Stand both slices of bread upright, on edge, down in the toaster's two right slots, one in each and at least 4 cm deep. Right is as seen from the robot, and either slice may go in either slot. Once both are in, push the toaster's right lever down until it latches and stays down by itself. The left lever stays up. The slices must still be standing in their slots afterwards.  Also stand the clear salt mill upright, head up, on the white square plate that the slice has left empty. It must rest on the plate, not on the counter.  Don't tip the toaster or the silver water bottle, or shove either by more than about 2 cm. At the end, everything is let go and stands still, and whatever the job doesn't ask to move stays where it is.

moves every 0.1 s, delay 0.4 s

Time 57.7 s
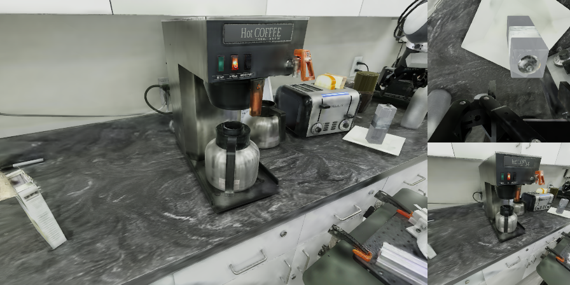C529 R664557437507596527404499528073e642455309

hold
hold
hold
hold
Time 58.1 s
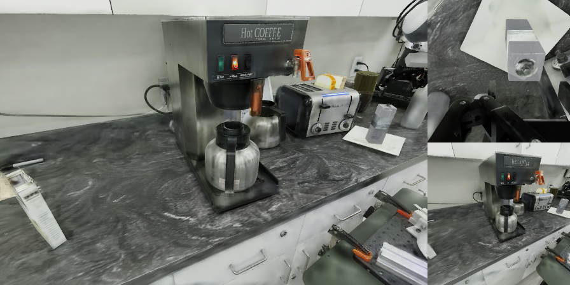C529 R663557436506597525404499527073e642455309

hold
hold
hold
hold
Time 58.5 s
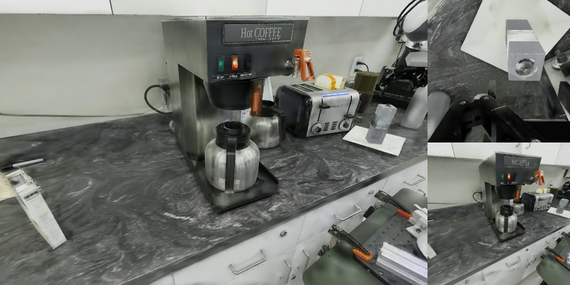C529 R663556436506597525404499527073e642455308

hold
hold
hold
hold
